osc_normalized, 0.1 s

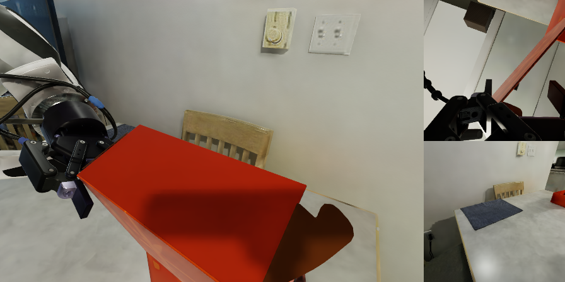R 428 -233 244, -18 -92 -36, 94 -5 -33, 67. Camera 321 -436 416, 76 51 -41, 57 -82 3

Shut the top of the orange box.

[0.084, 0.008, 0.011, 0.015, 0.094, 0.071, -0.15]
